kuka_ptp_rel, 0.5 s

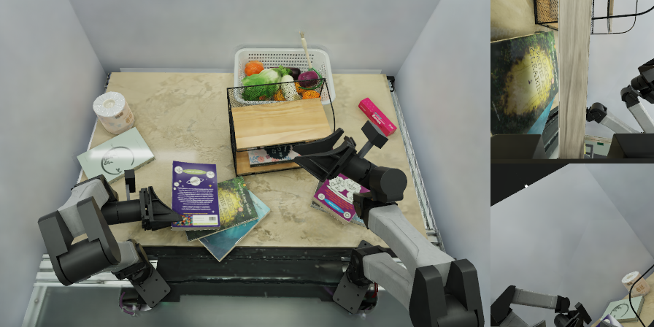R joints -46 57 22 70 -52 66, 208 -105 320, 35 87 34, 81 -10 -58, 60. L joints 73 76 29 -79 71 40, 110 193 136, 26 -93 -27, 4 -27 96, 17. Camera -158 14 939, 49 0 -87, 1 -100 1

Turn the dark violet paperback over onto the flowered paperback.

R: PTP_REL {A1 1.04, A2 0.28, A3 -1.21, A4 6.00, A5 -1.85, A6 3.77}
R: GRIP(60.0)
L: PTP_REL {A1 -26.19, A2 -12.42, A3 10.35, A4 24.74, A5 2.03, A6 -29.31}
L: GRIP(0.0)
